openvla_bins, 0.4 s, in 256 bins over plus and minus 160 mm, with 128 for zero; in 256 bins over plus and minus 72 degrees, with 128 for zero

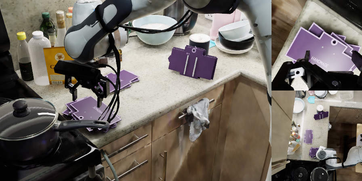R -160 41 1202, -7 85 52, -94 -22 24, 84. Camera 764, 0 -84 -54

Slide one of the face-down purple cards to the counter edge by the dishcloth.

115 130 125 130 106 111 255
